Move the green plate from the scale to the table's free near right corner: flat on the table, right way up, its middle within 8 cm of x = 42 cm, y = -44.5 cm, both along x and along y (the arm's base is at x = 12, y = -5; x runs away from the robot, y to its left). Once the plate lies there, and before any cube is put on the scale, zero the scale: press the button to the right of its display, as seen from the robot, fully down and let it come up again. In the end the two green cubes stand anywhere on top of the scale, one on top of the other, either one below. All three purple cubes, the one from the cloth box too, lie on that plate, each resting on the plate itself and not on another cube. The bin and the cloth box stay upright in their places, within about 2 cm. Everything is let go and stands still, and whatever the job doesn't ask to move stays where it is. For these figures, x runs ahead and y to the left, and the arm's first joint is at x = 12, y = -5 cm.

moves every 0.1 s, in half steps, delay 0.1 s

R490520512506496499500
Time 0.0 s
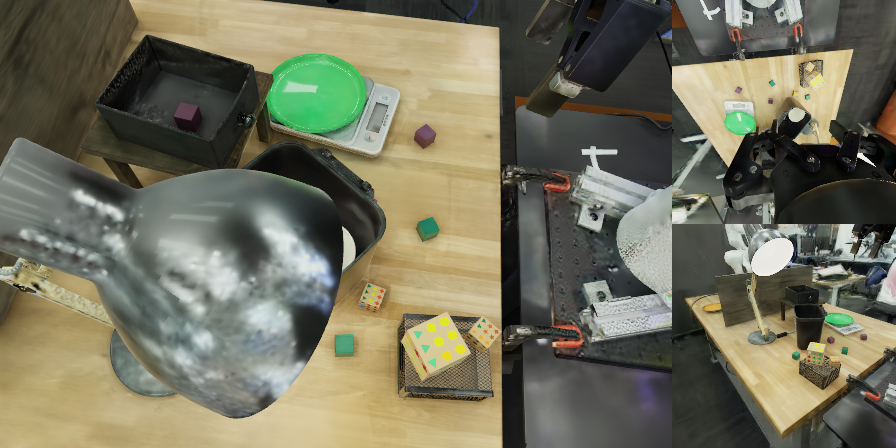C564 R540577320478597490477484404088e675516311

R482538524508492498500
R470560540515486498488
R461574551518482497488
R457580556521480497492
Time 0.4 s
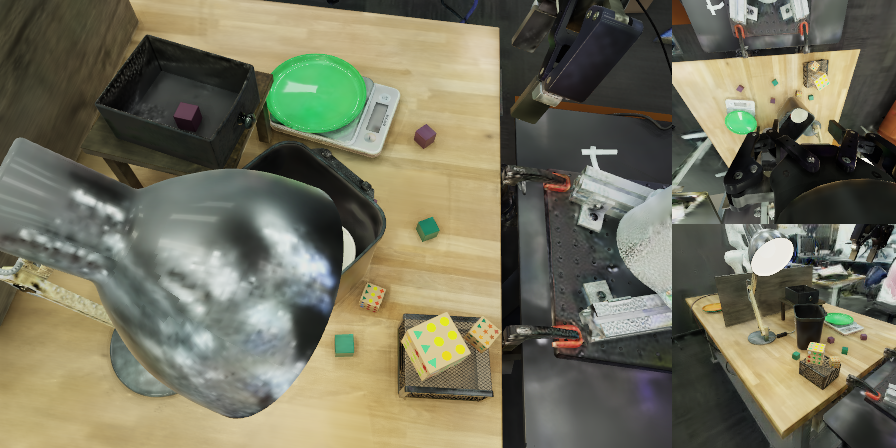C564 R538582322479597493480488403080e672513311

R457580560522480495494
R456580562522480495493
R457580563522480495494
R457580563522480495492
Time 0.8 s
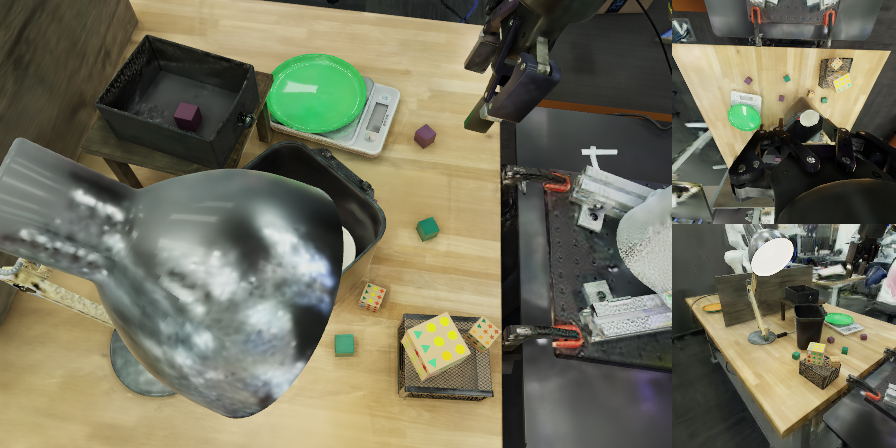C564 R533594329481598500488498401069e662506312

R457580563519480496493
R456580562519480496495
R456580562522480495493
R455580564522478495492
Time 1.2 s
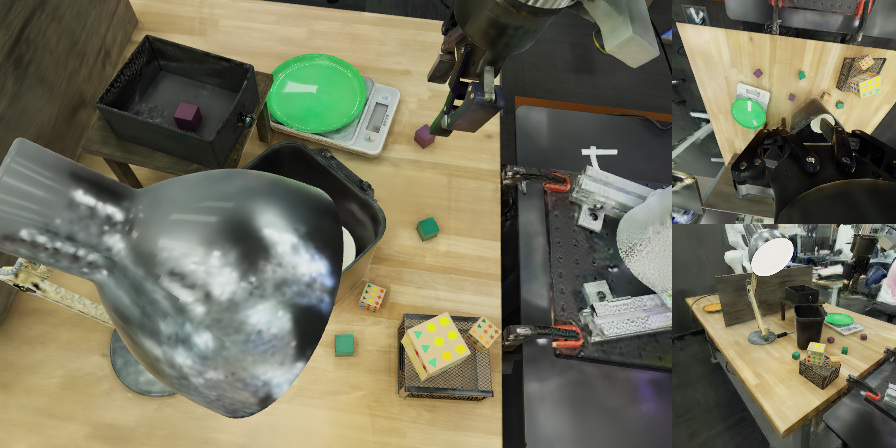C564 R527605337482598508497508400061e649499313

R454580561522478495495
R452580560519480496495
R451580559519482496495
R448578559518482495495
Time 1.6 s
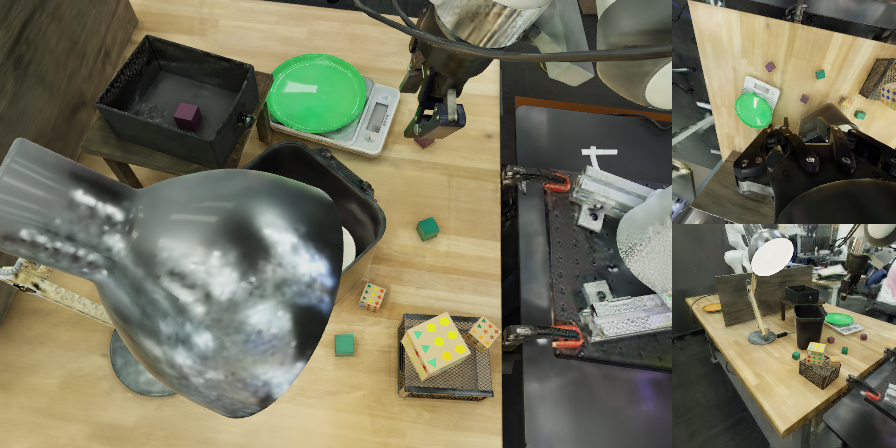C564 R523617345483597516506518402051e633494314

R446578558517484496495
R443578556514486497495
R441580555514488497495
R441582555514488497493
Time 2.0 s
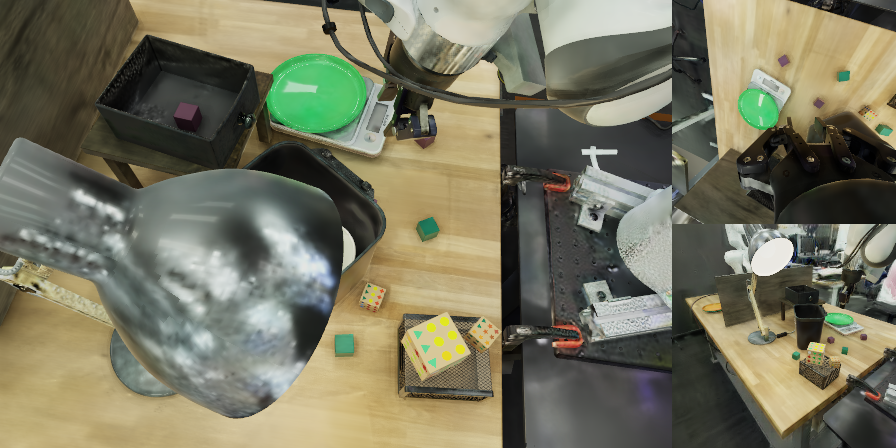C564 R517630354484596524516527405044e613494319

R440584554515486498493
R441584552514486500500
R441582548514486500486
R445574546513486499485
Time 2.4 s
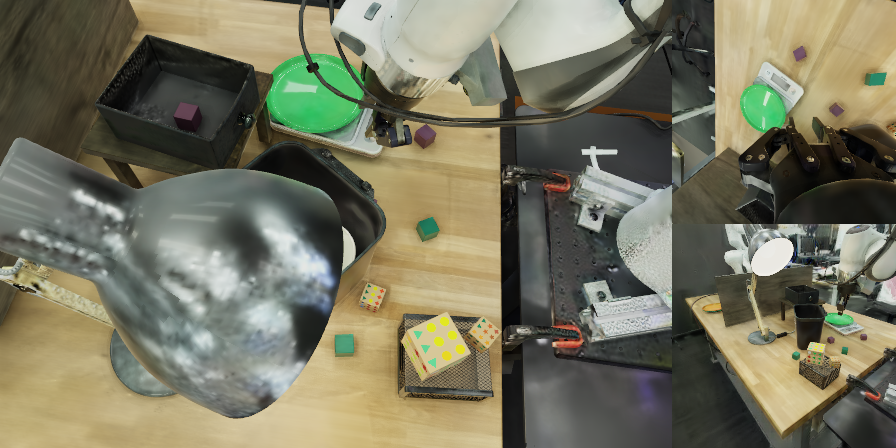C564 R513640360484594531523534409035e598496326

R450562542512486500489
R456550536512488500500
R461538527509490501500
R467524519508492503500
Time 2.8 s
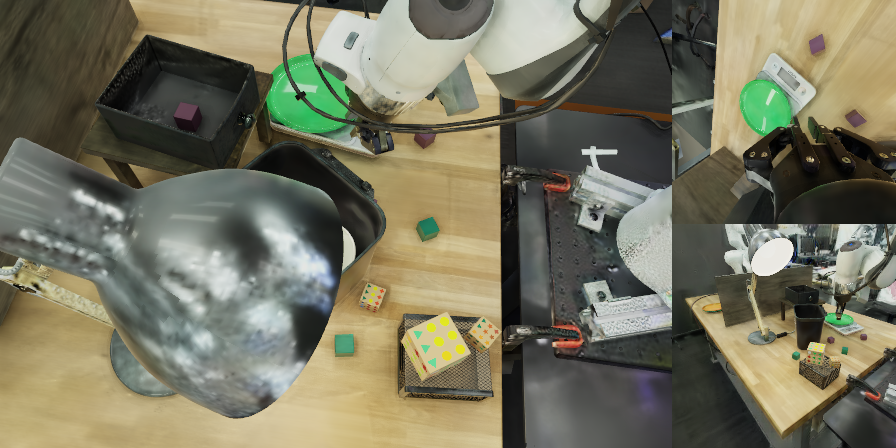C564 R509650366484592536529539413022e586501333

R471518515508492503500
R476514515509492501500
R480514516509492501500
R480512516512492500500
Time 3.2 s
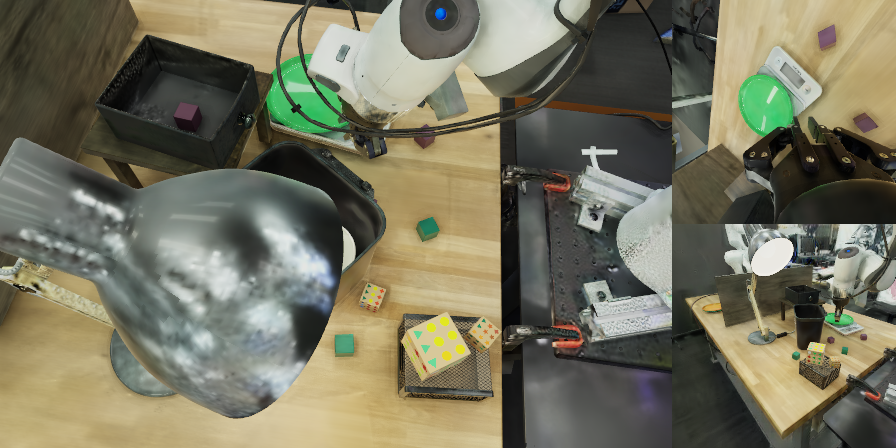C564 R506654367482591537533541415022e582504335

R481512519512494500500
R481512519512494500500
R484508518511496502500
R486502515509498501500
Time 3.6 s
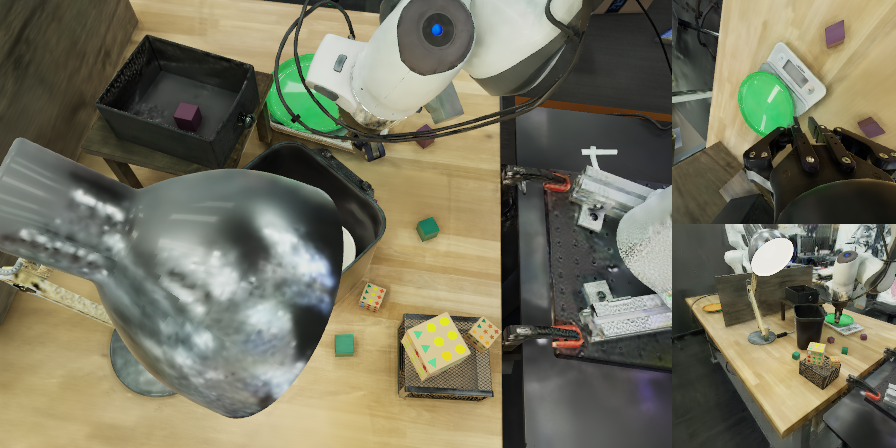C564 R505656368481590540537544418022e579506335

R487498513506498502500
R488496511506500502500
R488494511506500502500
R491494511506500502500
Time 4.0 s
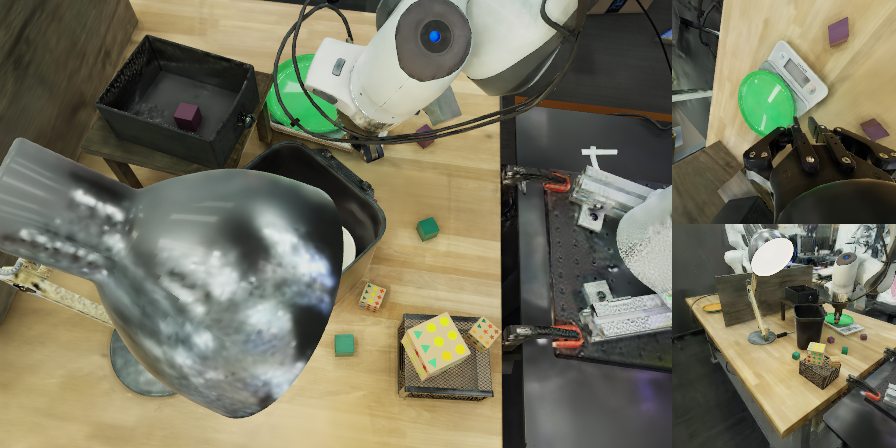C564 R505657368481589540537545418022e578506336

R492496509
R494498506
R498500503
hold
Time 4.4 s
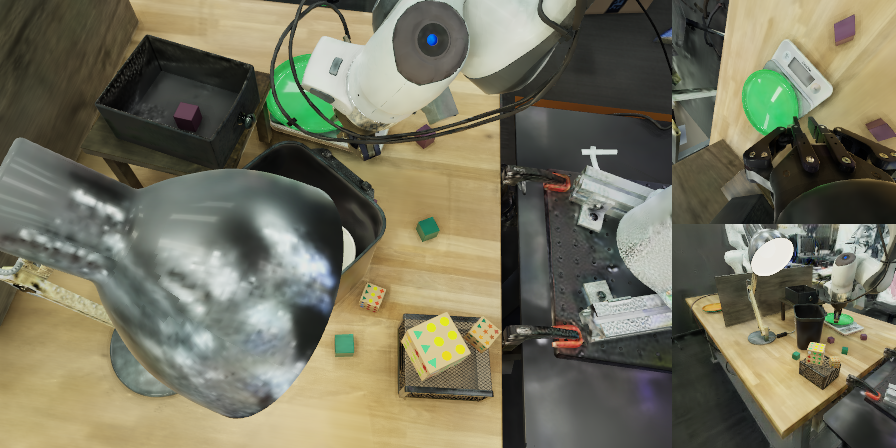C564 R504656370481588542537547420022e578506335

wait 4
R500504504
R498508511
R495522518
R493530522
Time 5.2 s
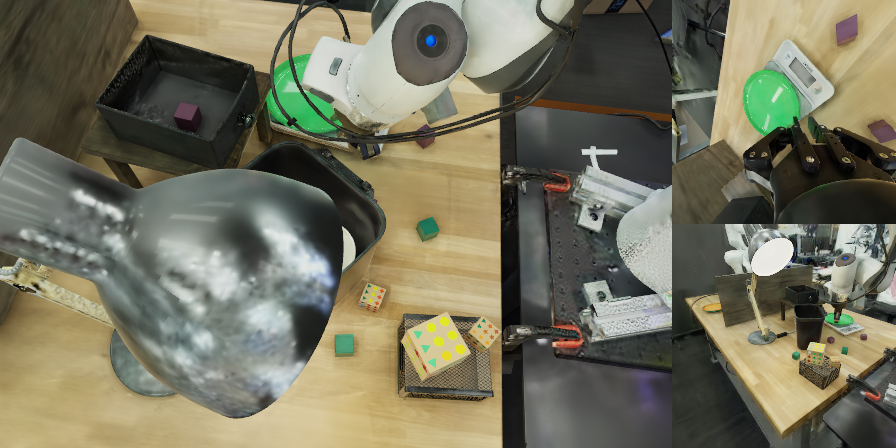C564 R504657371481588543537547420022e577507336

R493530519
R492532516
R492530512
R492526509
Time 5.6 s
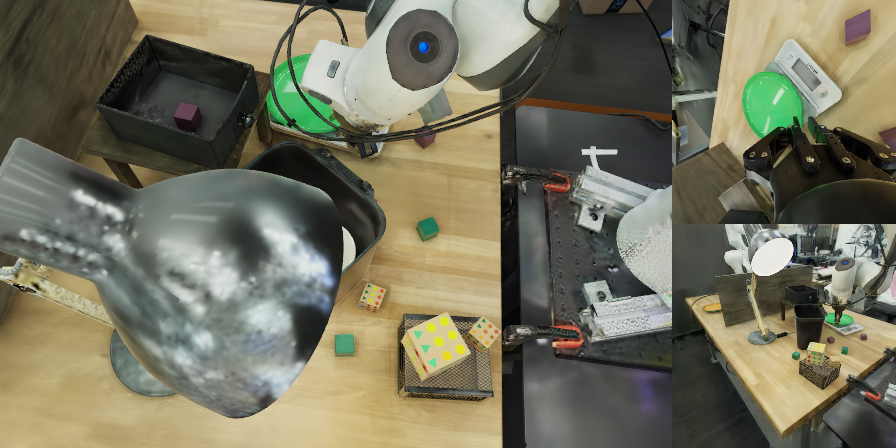C564 R503661374481588544537548420022e574510337

R493524507
R493520507
R493520507
R494520506
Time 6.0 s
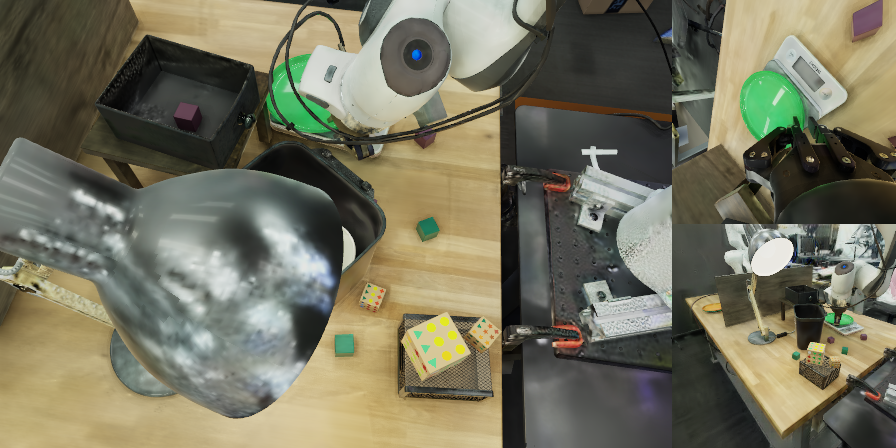C564 R502664375481588544537548420022e571512338

R495516504
R497512501
R500510500
R501510498493500500500
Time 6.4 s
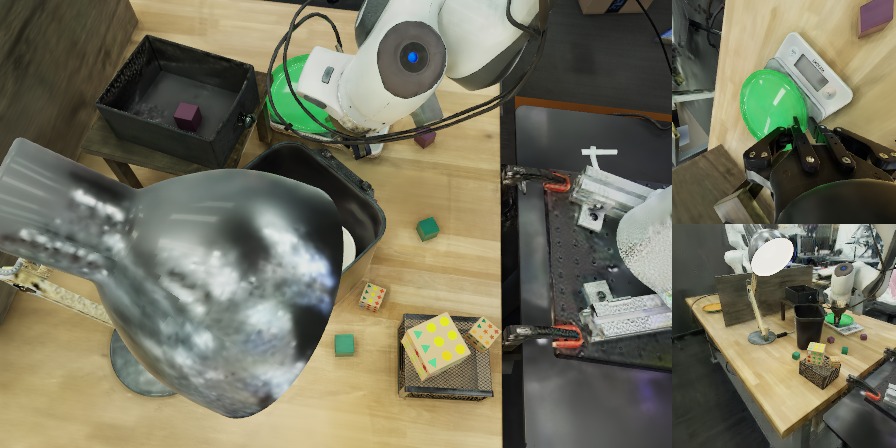C564 R501665376481587545537549421022e570513339

R502510497493500500500
R502510497494500498500
R502510497
R503510495
R503510495
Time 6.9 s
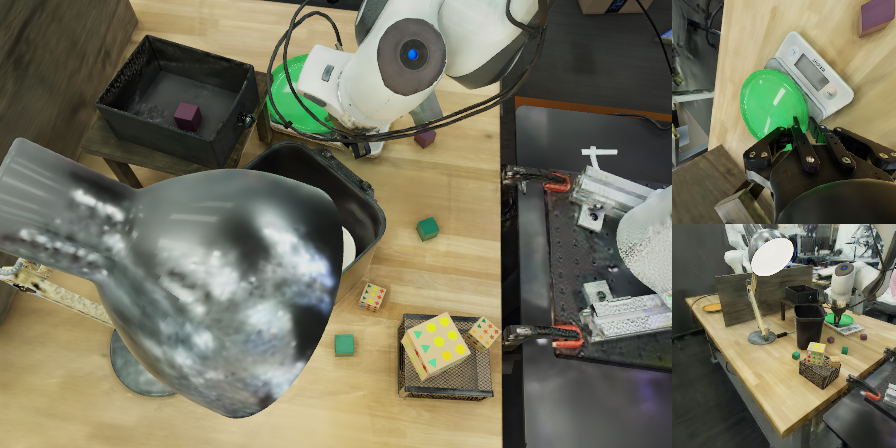C564 R501665376480588544536548420022e570513339

R503510495
R503510495496498500478
R503510495496498500478
R503508495497498498482
R499502497498498499492
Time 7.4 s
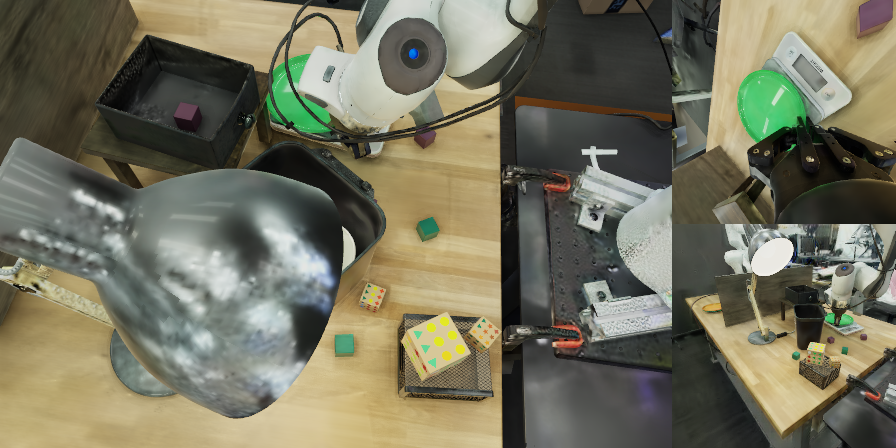C564 R502665376481588543536547420007e570513340

R499502497498498499495
R499502497498500499495
R499502497498500499495
hold
hold
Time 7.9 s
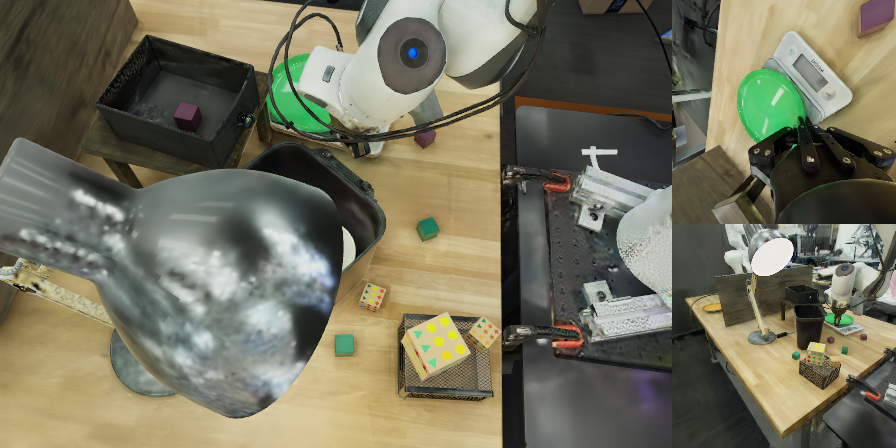C564 R502666376481588543537547420005e570513340

hold
hold
R501480498
R501458498499502502495
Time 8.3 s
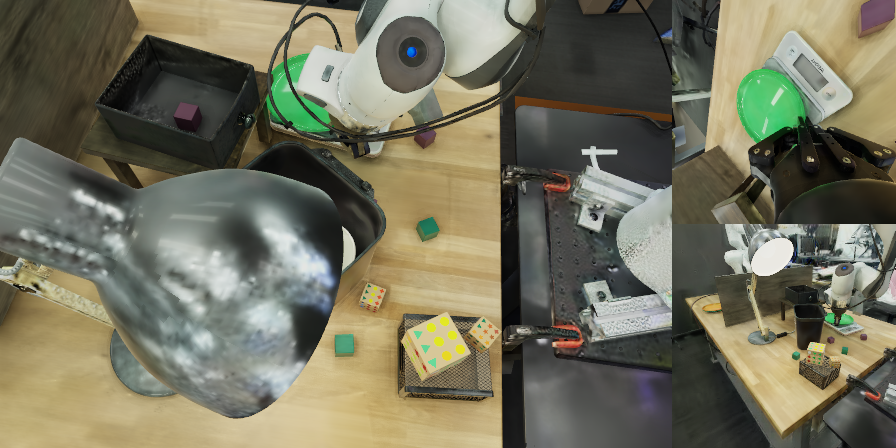C564 R501666376481588543537547420005e570513340

R515442507500518500495
R529428514502534501495
R557430529504540500495
R586436543510542499495
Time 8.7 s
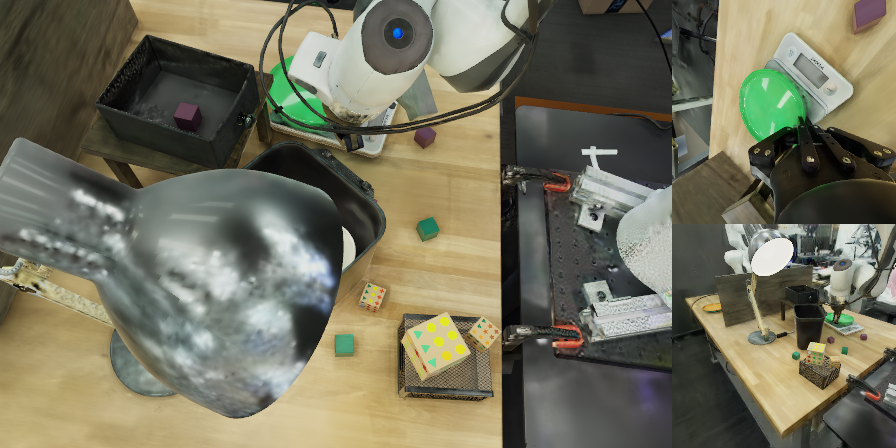C564 R501662378485590542529544415005e572512340

R597446545510538499496
R606458549508536498496
R608468550508534498497
R609470553508534498497
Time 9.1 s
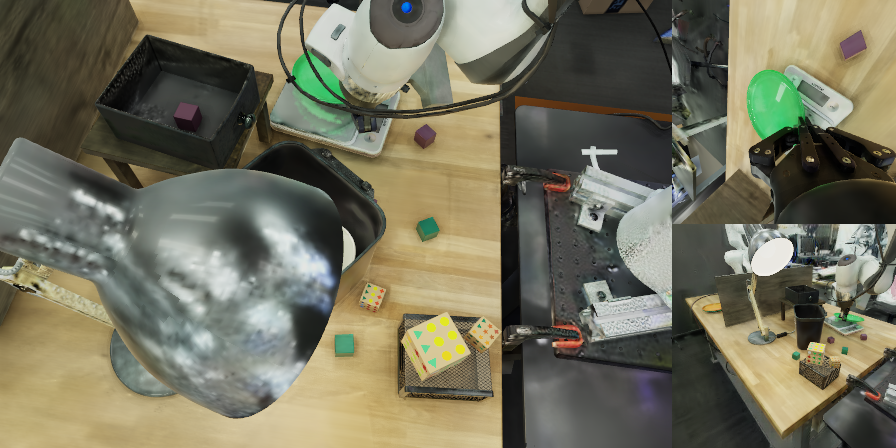C564 R510659384492589544515545412004e577508340

R582468538510526499497
R580472539509526501497
R581476540511530502497
R590480548512534500497
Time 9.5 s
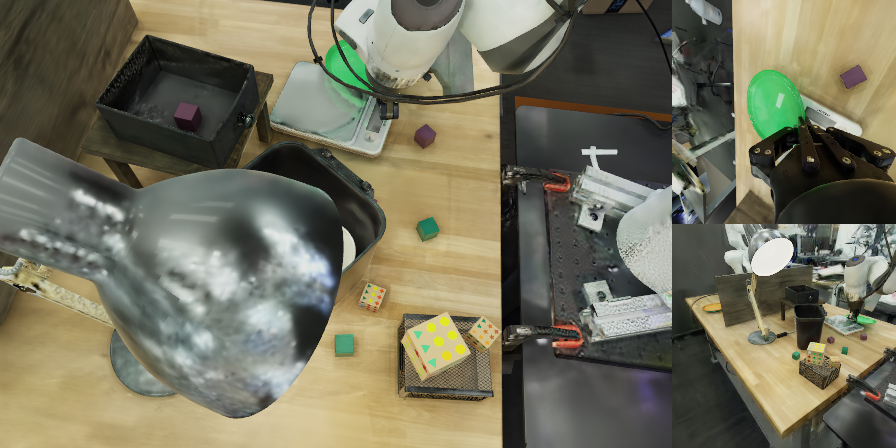C564 R521660391499590544504544410003e579507342

R594492553512540500497
R588502549512540500497
R572504539512536500497
R554516527511534498497
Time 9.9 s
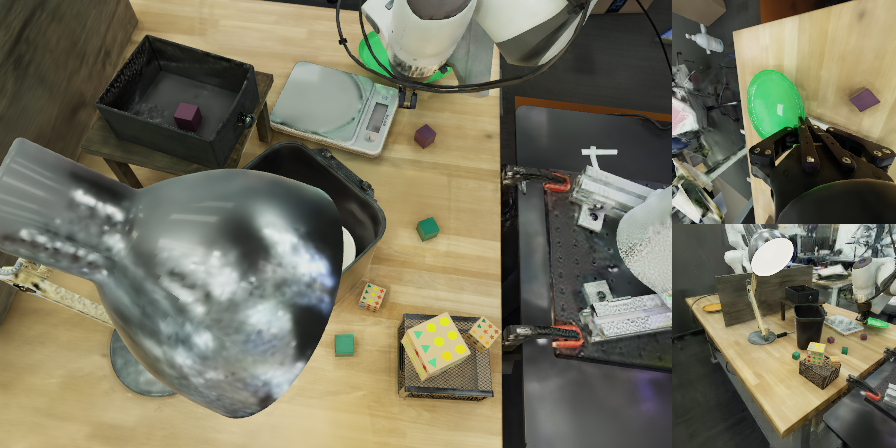C564 R533662398507589545488545412003e580508344

R538520519511532498497
R525520516511530498497
R517518518510526499497
R512512515510520499497
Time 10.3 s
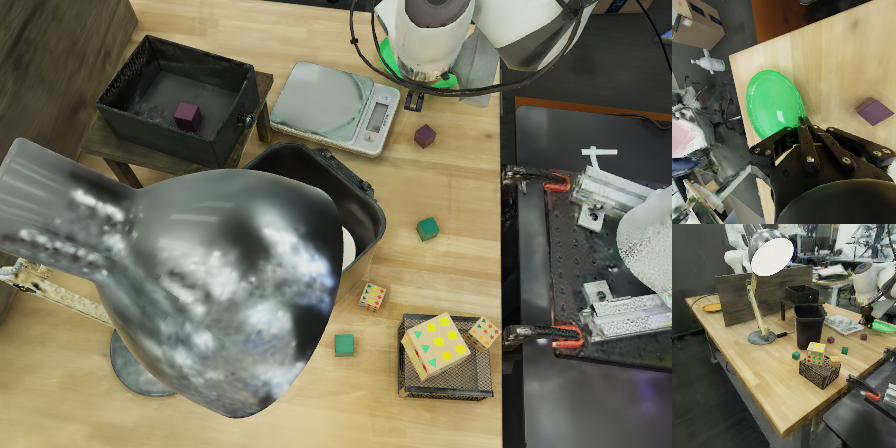C564 R538667400513589544476546415003e578510346

R511512509508514498497
R513514506507512497497
R512516503507510497497
R513518501507508497496
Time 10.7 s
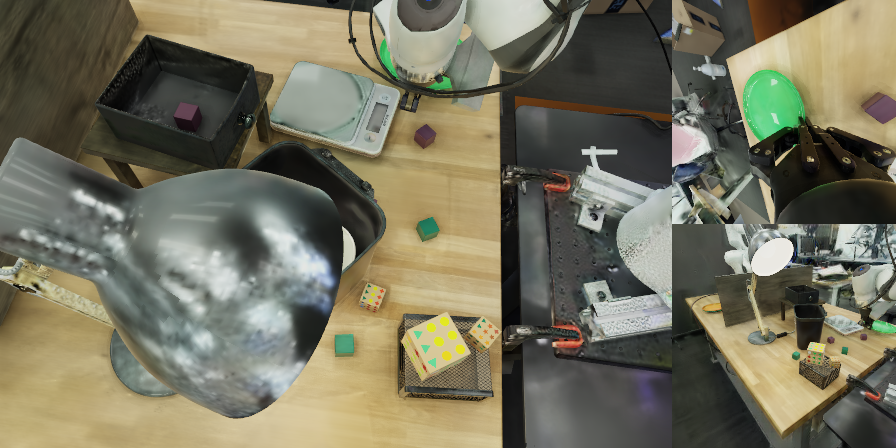C564 R538669402515588544472547416004e576512347

R513520501507508497496
R513514501507506497496
R513508501507506497496
R513504501508504498495
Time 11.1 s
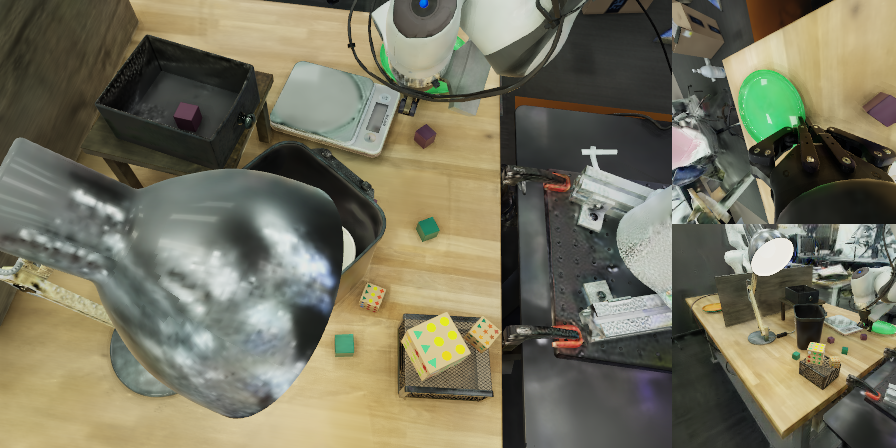C564 R538671402516588544471547417005e574514348

R513500501508504498495
R513498501508504498495
R513498501507504497495
R513498501507504497495
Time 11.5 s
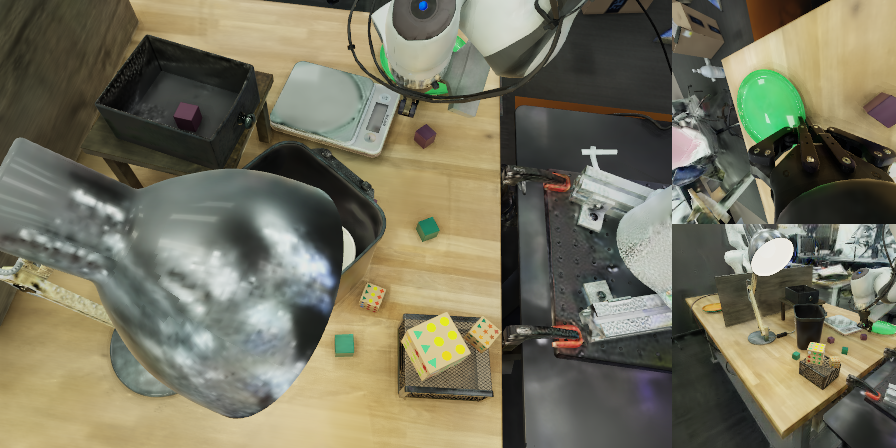C564 R538672402516588544471547417005e574514348

R513498501507504497495
R512498500507504497495
R509496501506504499495
R507496500
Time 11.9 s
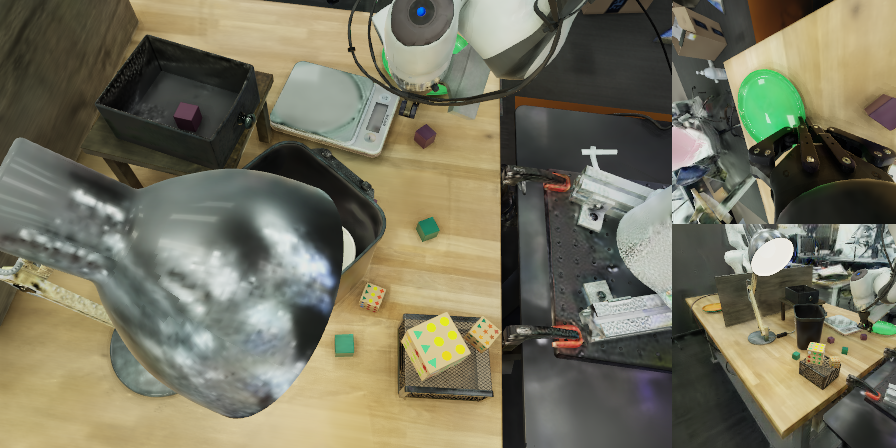C564 R539672402517587546470549418005e573514348

R506496499
R506496499
R506496499
R504496498
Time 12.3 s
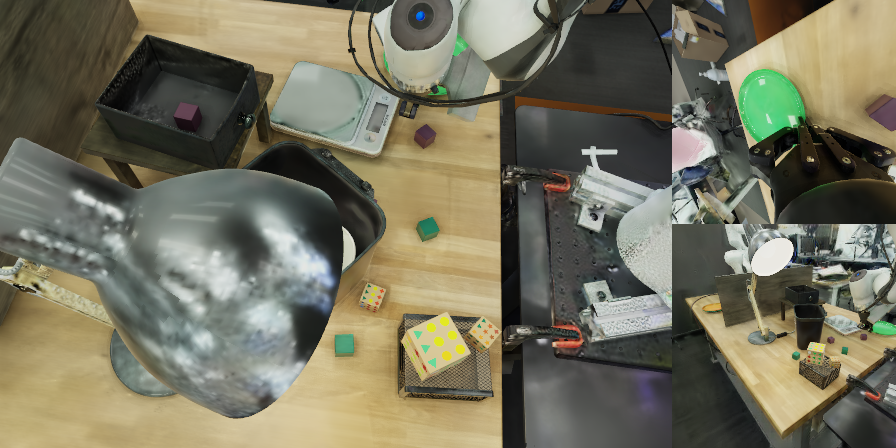C564 R539672402518587547470550419005e573514347

R503496499
R503496499
R501496498
R501496498500500500514
R501496498499500502507
R501496498499500502506
R498500492
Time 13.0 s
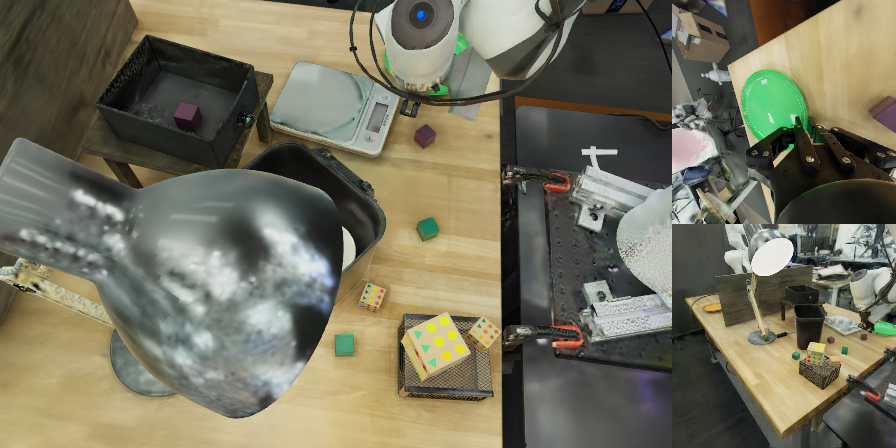C564 R540672403518586547469551419013e573514347

R492498495
R492498495
R492498495
R492498495
R492498495
R492498495
R493498496
R492496497499498502506
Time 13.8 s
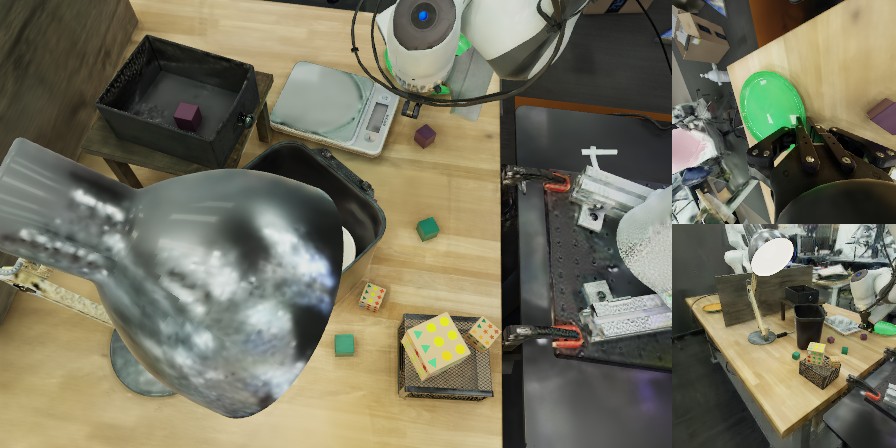C564 R541672402518586547469550419011e573514347

R494494498499498502506
R490474486496500502500
R500500500500500500500
R500500500
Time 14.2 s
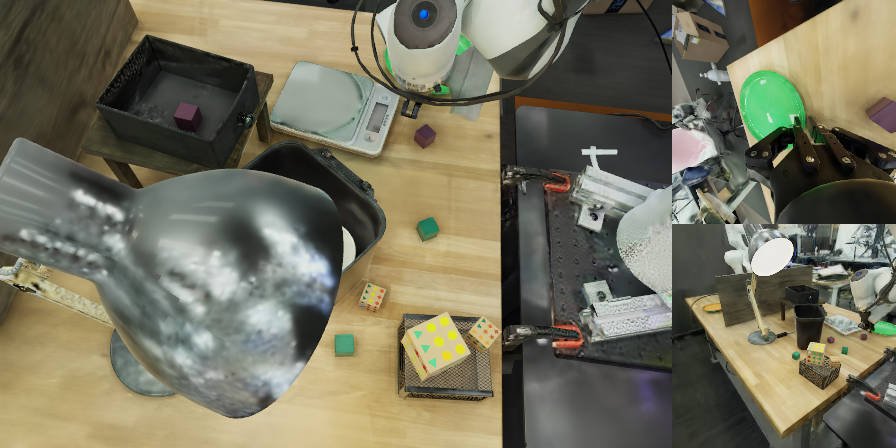C564 R540672402518587547469550419017e573514347

R501500506
R500500507
R500500507
R496480495497502501500
R491460485493504503500
R476444478482510510500
R463430472469514516500
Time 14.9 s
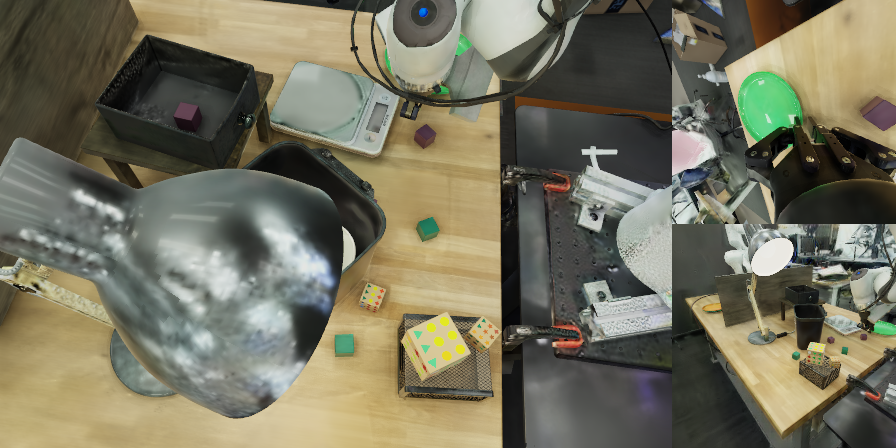C564 R539671400518588545467548419017e575513347

R450434482464516520495
R447444494464516520495
R454460501469512518500
R457480501470510517488
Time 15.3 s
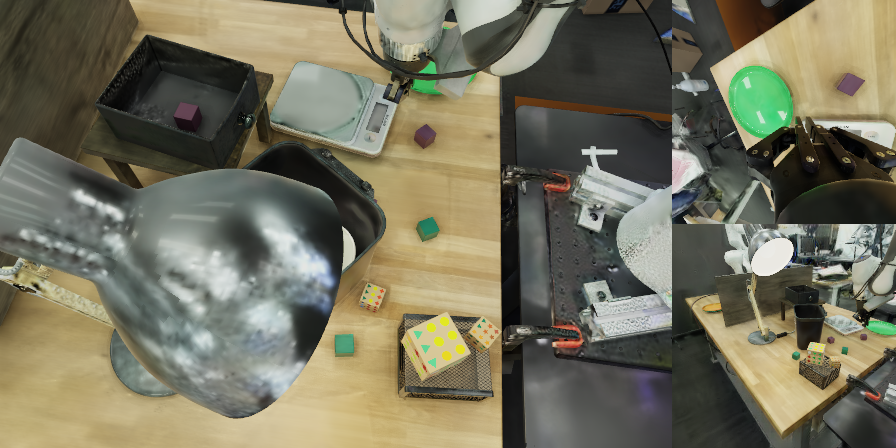C564 R532663397513595528456531416012e581508347

R460494503471510515488
R461500506474510514491
R463504510478508512500
R469512508481506511500
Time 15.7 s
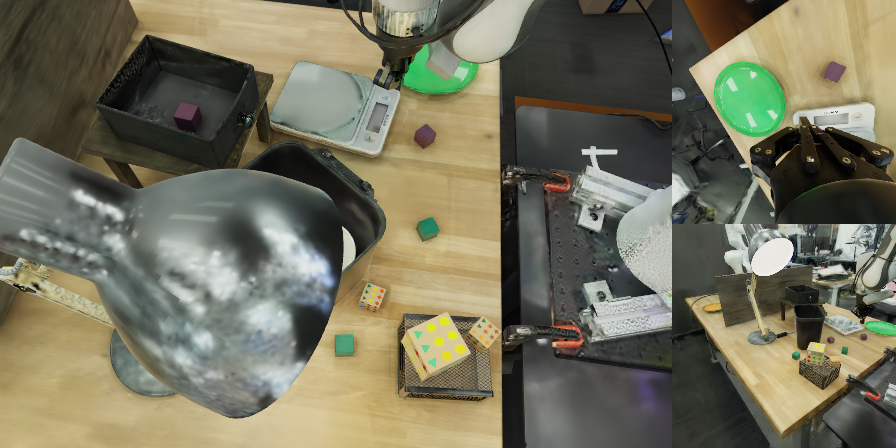C564 R527661396507599514449516416000e585508350

R474520507482506510500
R477524507482506510500
R477524507481506511500
R477520509485504509500
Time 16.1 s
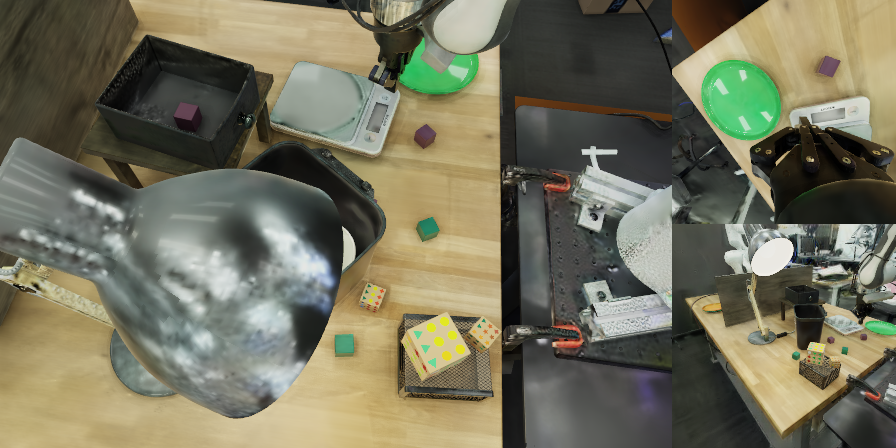C564 R526663396504600506445507417000e586509354

R479514510488502507500
R482508510492500505500
R481504507495500504500
R484502506
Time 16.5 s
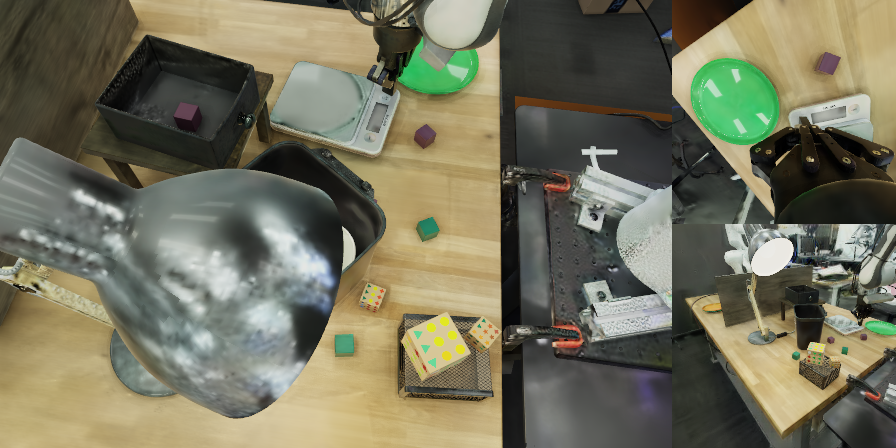C564 R525665396502600502444503417000e586511357

R484502506
R488502507
R492502505
R498502503
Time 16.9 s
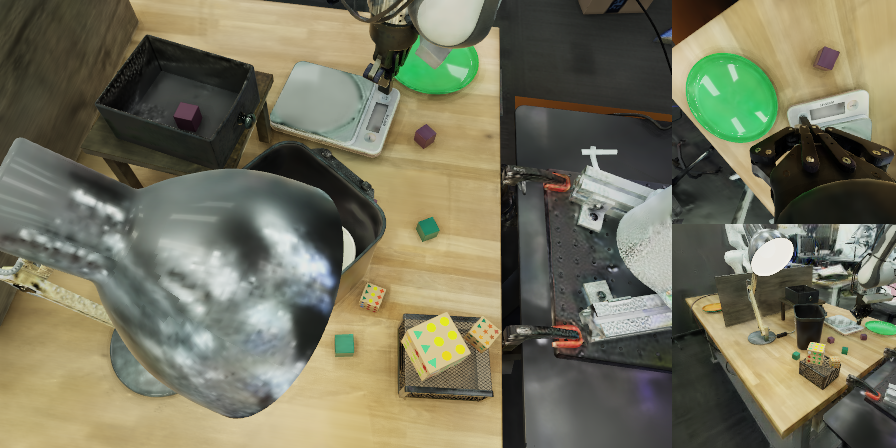C564 R523665397501600501444501417000e586512358

hold
hold
hold
hold
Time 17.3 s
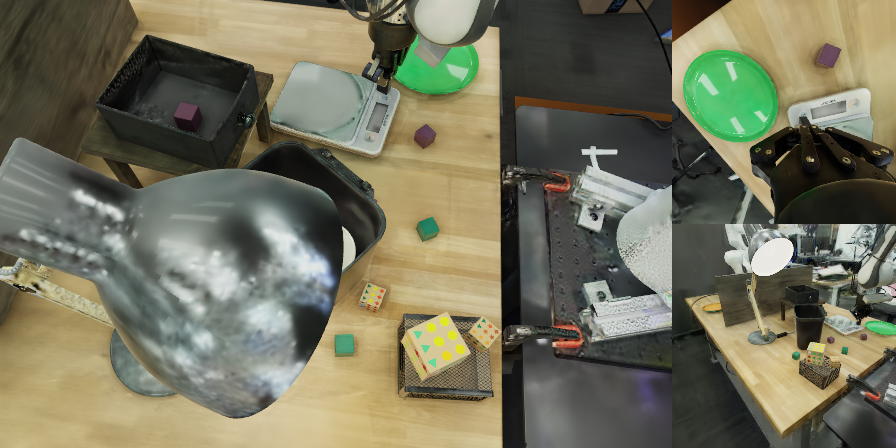C564 R523666397500600500444500417000e586512359

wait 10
R502504494
R502508489500498500500
R501510487
R501516487
R502520489
R501522491
R500524496
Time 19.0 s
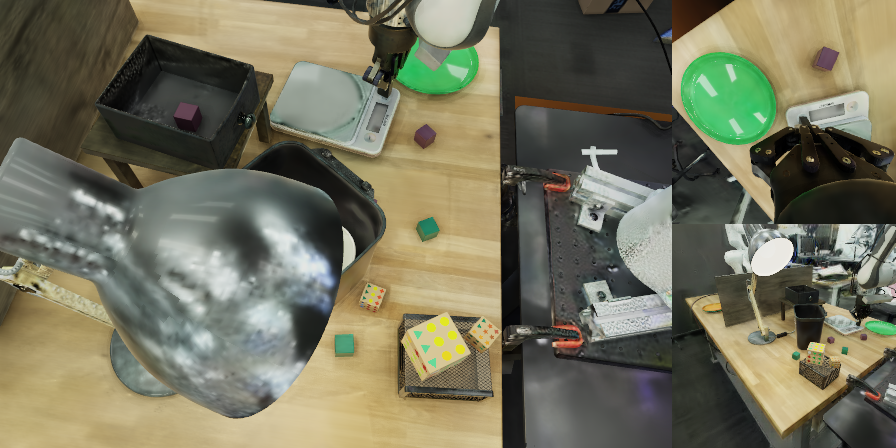C564 R523666396501600500444500417000e586512359

R499526497
R499522502
R496518502
R495514504
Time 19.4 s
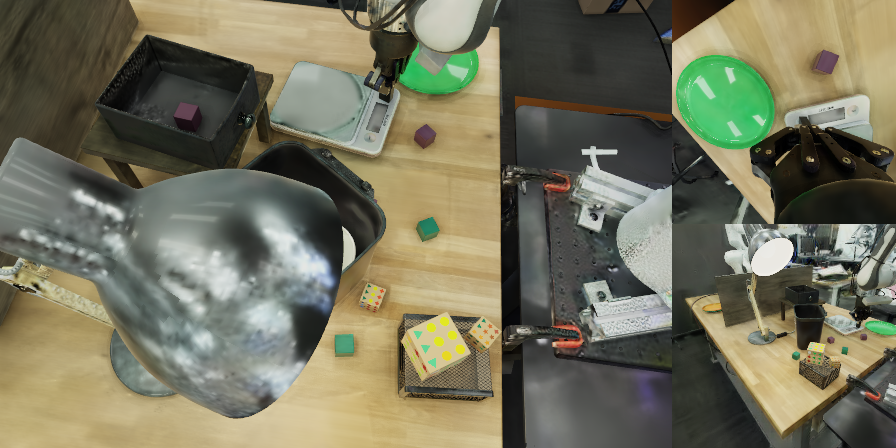C564 R524668395502600498444500417000e585513359

R494512506
R494512506
R494512506
R493512503
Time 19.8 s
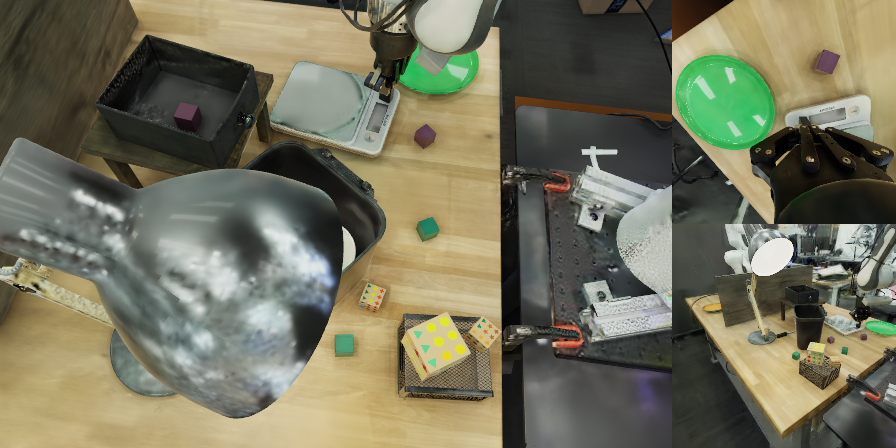C564 R524669395502600499445500417000e585513359

R494510501
R497508501
R498508499
R501508498
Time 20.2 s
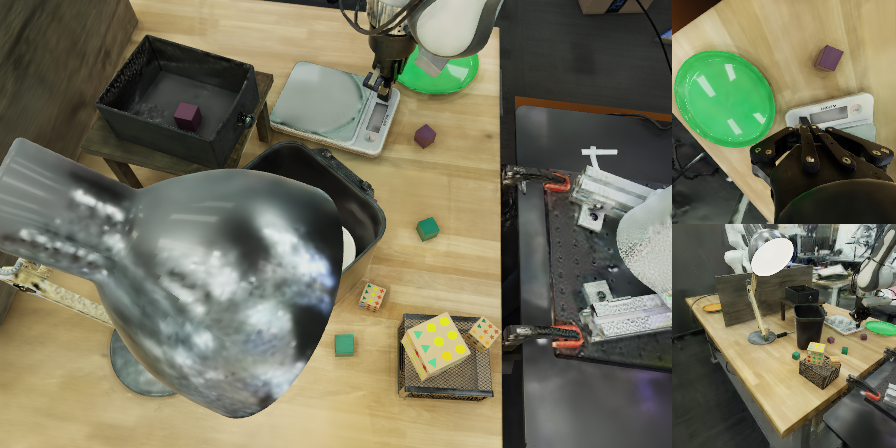C564 R523669395501600500445501416000e584514359

R501508498
R501512498
R501516498
R501516498
R501516498
R501516498
R502516497
R502516497
R502516497
R502516497
R502516497
R502490497
R502464497
R510436492498494485500
R516410486496488469500
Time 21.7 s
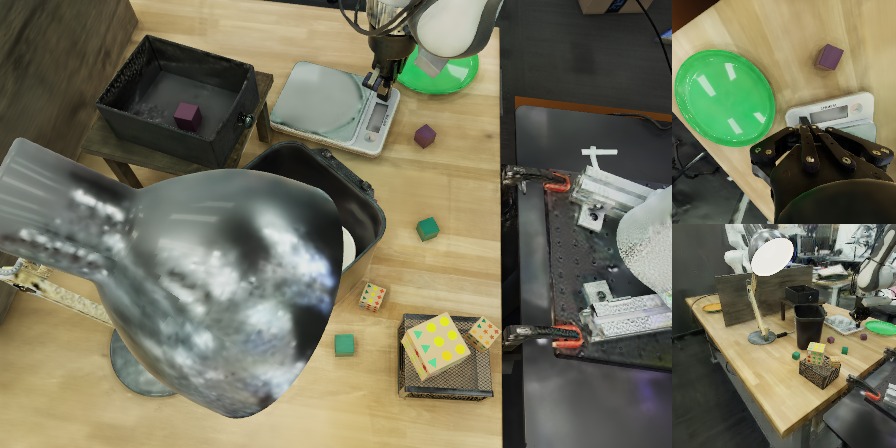C564 R523669396501600501445501416000e584513358

R537400472496482457500
R550398458498476451500
R565418439500472452514
R574440429501470453506
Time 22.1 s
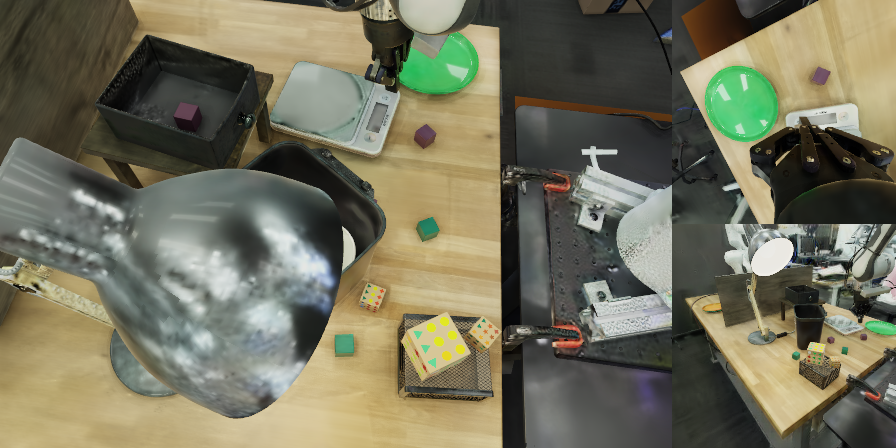C564 R527659392520598500453510412002e585509352

R564458441502476463500
R567468436503476466500
R570472431505476465506
R564472437505478470506
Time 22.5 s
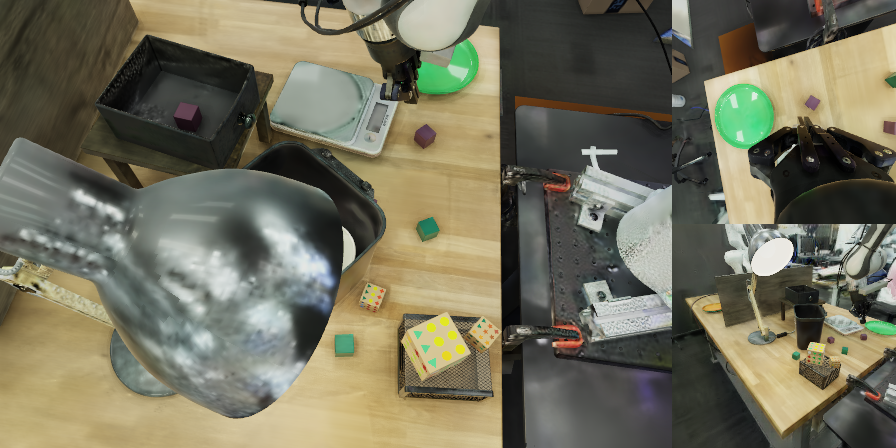C564 R534656383537593505468518407007e584507346

R561468430509474470511
R560466424509472470506
R556464431510474473500
R553462425511472476506
